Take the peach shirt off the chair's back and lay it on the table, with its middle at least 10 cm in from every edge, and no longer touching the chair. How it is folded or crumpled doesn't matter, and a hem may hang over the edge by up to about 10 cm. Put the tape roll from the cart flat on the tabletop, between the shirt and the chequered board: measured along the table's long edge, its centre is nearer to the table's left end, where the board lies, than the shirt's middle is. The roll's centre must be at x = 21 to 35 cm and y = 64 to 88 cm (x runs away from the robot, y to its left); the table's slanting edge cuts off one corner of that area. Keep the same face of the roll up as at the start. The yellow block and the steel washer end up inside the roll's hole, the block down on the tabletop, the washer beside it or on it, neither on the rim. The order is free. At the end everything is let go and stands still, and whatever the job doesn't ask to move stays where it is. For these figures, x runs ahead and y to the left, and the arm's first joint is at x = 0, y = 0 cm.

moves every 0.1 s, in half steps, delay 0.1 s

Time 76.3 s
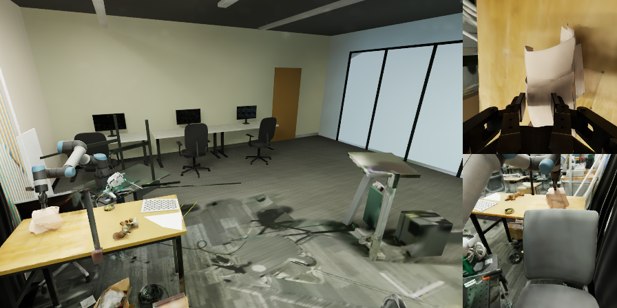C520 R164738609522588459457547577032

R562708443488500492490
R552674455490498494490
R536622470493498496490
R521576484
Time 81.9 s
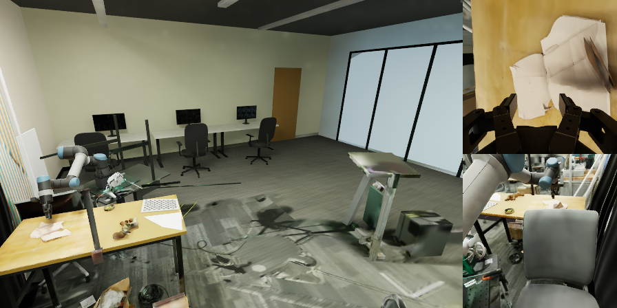C520 R171753604526585454459553574055

hold
hold
hold
hold
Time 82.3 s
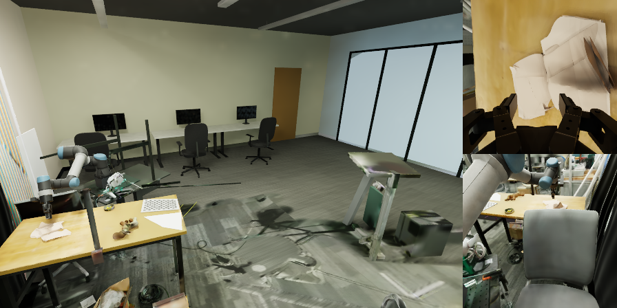C520 R171753604526585454459553574055

hold
hold
hold
hold
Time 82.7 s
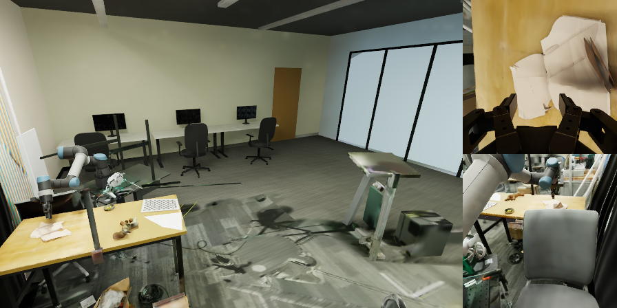C520 R171753604526585454459553574055

done
